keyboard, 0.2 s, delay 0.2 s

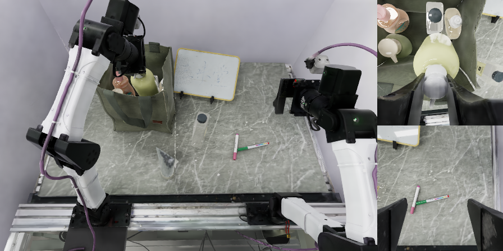R 330 533 410, -3 57 82, 100 0 3, 88. L -139 516 502, 10 79 60, 99 -11 -2, 30. Camera 852, 3 86 51, 100 -4 0

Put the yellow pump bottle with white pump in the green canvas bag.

R> x1 L> d3 f15 w4 k2 j1 x30
